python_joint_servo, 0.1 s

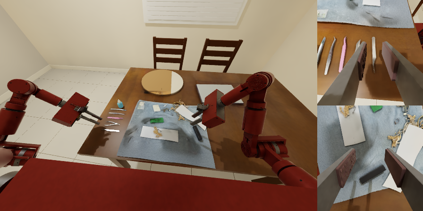R joints 150 -90 -98 -88 41 130 -38, 447 -150 140, 11 40 -91, 97 -26 0, 44. L joints -108 -51 91 -108 -89 103 59, 414 372 104, 0 -70 -71, -100 0 0, 23. Torso joints 588. Base. Head 6 49. Camera 112 5 616, 66 6 -75, 9 -100 0
right.servo_j([2.621, -1.575, -1.715, -1.536, 0.723, 2.276, -0.661])
right.gripper.move(0.044)
left.servo_j([-1.884, -0.896, 1.584, -1.886, -1.545, 1.799, 1.024])
left.gripper.move(0.023)
torso.move(0.588)
base.move(0.000, 0.000, 0.000)
head.move(0.099, 0.851)

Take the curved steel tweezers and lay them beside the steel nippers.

left.servo_j([-1.895, -0.889, 1.581, -1.888, -1.557, 1.807, 1.014])
head.move(0.099, 0.849)
